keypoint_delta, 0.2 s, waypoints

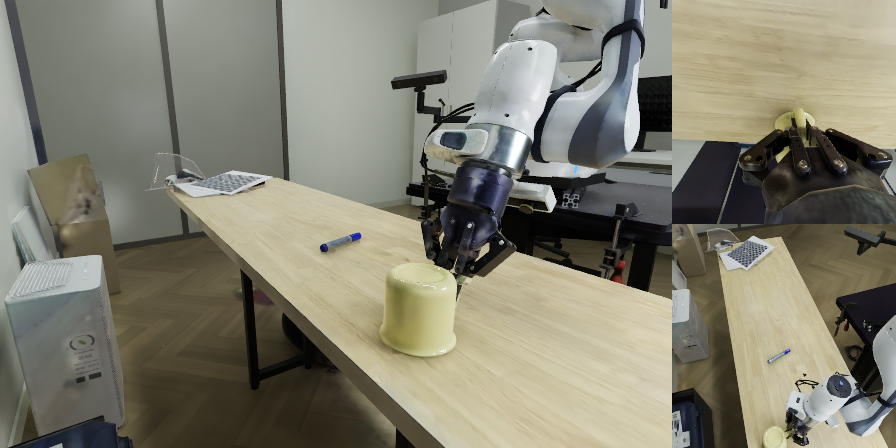R 148 218 476, -32 92 -25, 62 0 -78, 16. Camera 266, 0 26 97, 100 0 0

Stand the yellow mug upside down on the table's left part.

R498500498508500493495500510
